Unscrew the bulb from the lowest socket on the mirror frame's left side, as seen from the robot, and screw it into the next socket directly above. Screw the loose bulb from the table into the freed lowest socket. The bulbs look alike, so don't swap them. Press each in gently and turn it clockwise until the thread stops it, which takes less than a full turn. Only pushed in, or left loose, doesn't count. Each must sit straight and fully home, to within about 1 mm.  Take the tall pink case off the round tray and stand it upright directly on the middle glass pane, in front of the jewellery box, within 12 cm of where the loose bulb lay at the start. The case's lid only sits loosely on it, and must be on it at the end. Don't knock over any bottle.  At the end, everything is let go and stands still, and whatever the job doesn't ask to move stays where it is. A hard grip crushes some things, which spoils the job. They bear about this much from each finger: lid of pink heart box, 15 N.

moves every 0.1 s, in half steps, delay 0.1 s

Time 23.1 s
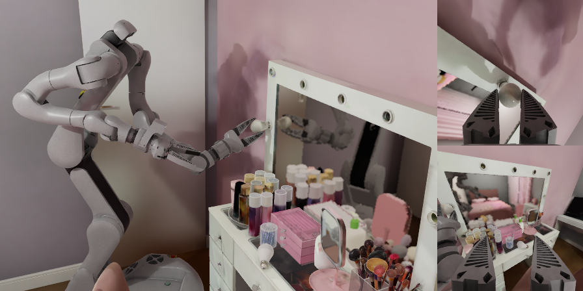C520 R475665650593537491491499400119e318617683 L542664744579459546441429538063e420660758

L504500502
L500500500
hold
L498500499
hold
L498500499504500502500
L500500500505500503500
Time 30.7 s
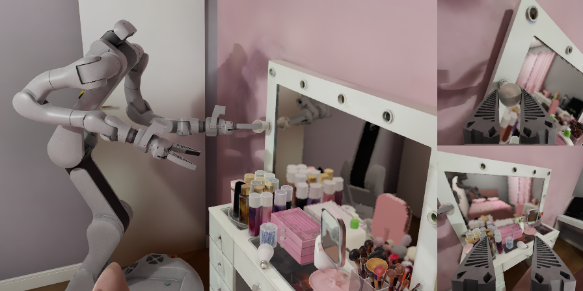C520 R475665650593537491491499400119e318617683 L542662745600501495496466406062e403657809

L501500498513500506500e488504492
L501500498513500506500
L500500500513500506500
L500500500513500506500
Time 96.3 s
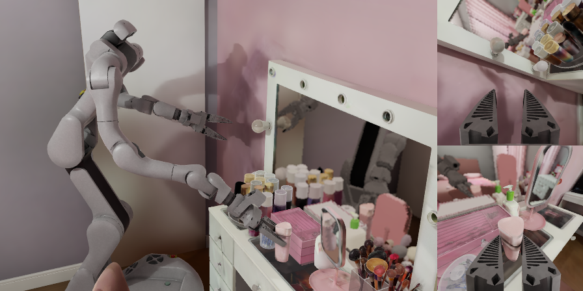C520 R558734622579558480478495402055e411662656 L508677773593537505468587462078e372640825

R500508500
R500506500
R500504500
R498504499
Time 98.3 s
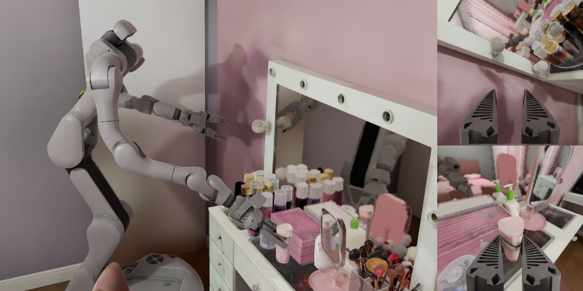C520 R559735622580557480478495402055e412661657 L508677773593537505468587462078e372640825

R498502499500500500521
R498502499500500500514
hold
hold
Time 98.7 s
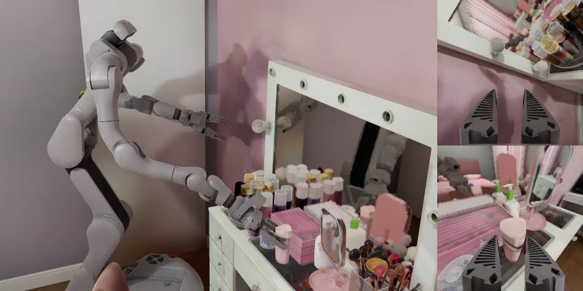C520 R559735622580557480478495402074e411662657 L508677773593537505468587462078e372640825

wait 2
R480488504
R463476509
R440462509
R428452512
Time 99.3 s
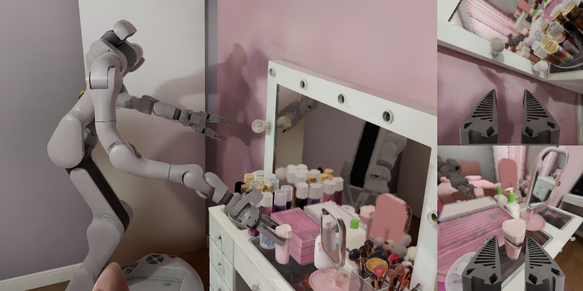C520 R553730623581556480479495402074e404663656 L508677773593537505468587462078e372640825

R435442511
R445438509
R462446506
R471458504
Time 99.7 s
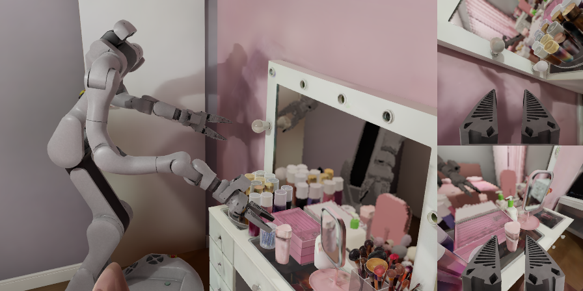C520 R544717626580556480479495402074e393664656 L508677773593537505468587462078e372640825

R484480501
R492494498
R495502497
R497502496
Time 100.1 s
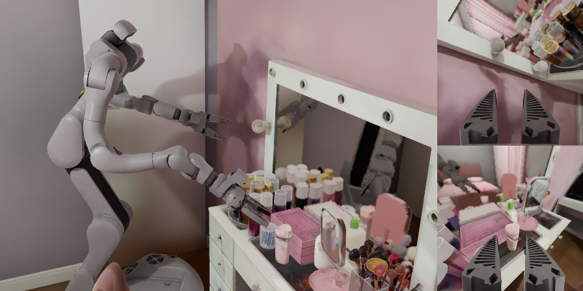C520 R542714626580556480479495402074e391664655 L508677773593537505468587462078e372640825

R497502496
R497502496
hold
hold
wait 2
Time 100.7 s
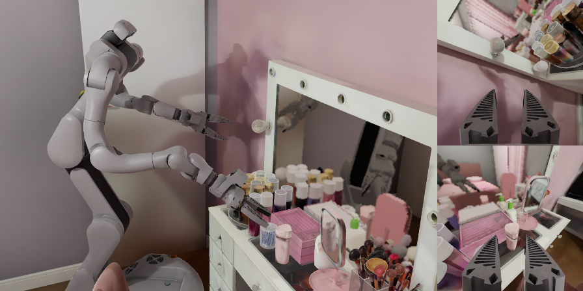C520 R542715626580556480479495402074e391664655 L508677773593537505468587462078e372640825

hold
hold
hold
hold
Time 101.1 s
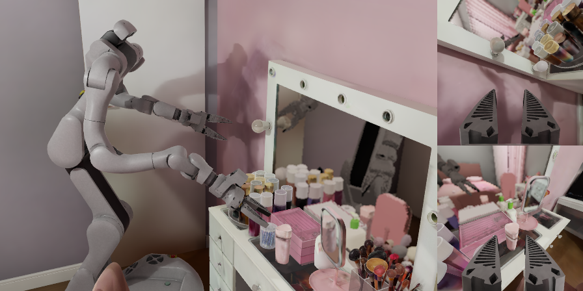C520 R542715626580556480479495402074e391664655 L508677773593537505468587462078e372640825

hold
hold
hold
hold
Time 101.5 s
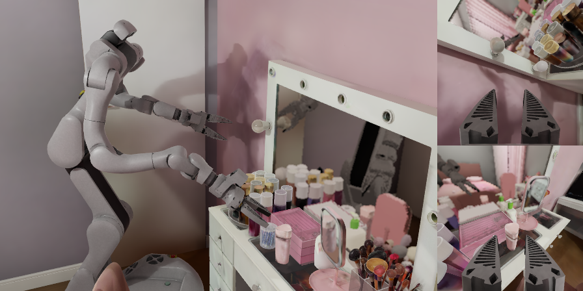C520 R542715626580556480479495402074e391664655 L508677773593537505468587462078e372640825

hold
hold
hold
hold
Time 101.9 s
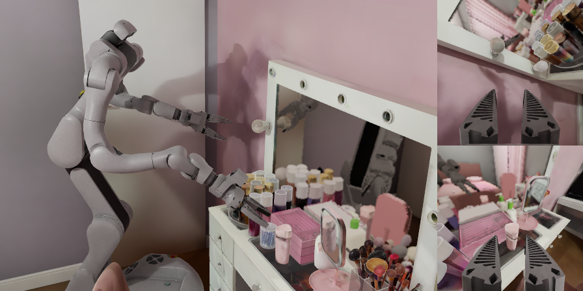C520 R542715626580556480479495402074e391664655 L508677773593537505468587462078e372640825

done
